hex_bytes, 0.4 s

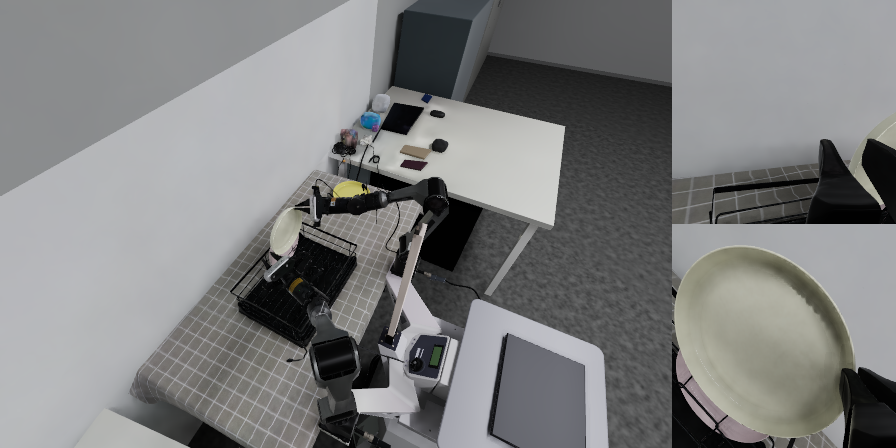R -130 811 830, -93 29 21, -4 -67 74, 3. L -202 820 607, -69 5 72, 70 -18 69, 26. Camera 1101, 1 73 68, 100 -1 0

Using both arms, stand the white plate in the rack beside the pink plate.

7E77ED8098098047E8FFF800800800800800800BC6
